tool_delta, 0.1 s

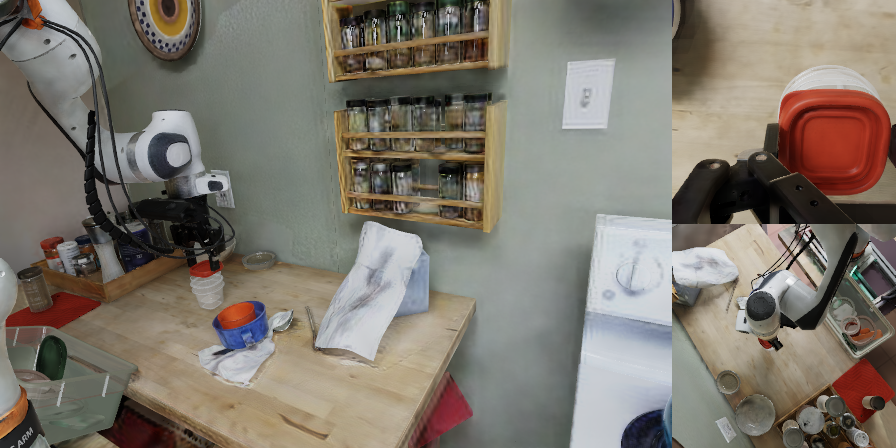R -339 390 888, 1 100 -1, -88 1 48, 68. Camera 496, -3 33 94, 100 9 0

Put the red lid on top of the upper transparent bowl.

R498502502499501496461
